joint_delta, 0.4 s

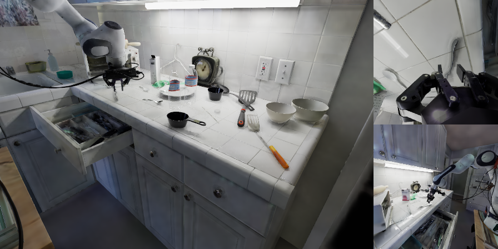R joints 10 26 4 -111 35 147 -81, 642 215 55, 15 40 -90, -93 37 2, 36. Camera 140 -759 396, 64 60 -47, 69 -73 1

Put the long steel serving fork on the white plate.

R493475511470504506474499
